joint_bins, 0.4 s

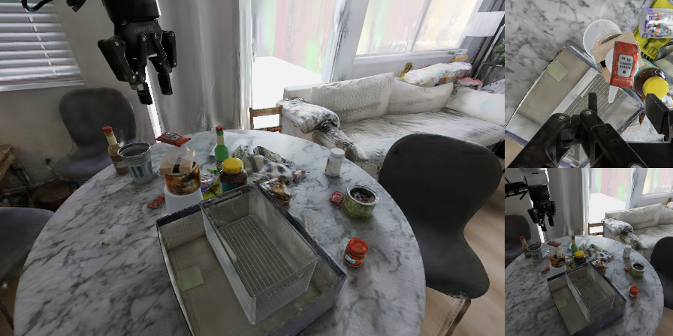R joints -46 -7 36 -112 3 110 65, 540 -82 374, 3 -3 -100, 97 23 2, 48. Camera 298 -462 504, 67 46 -58, 57 -82 1

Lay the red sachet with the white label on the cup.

127 129 128 128 128 128 128 149
